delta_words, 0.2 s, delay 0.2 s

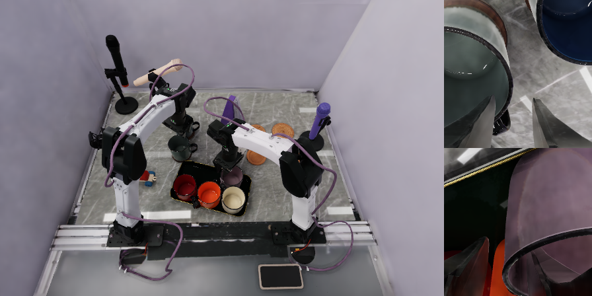R 22 785 360, 1 100 -1, 76 -1 -65, 30. L -146 737 514, -19 96 21, 51 -8 86, 30. Camera 858, 2 86 51, 100 -2 0

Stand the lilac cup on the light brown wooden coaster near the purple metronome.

R right 1 away 3 tipaway 0 close 1 L tipaway 0 open 1
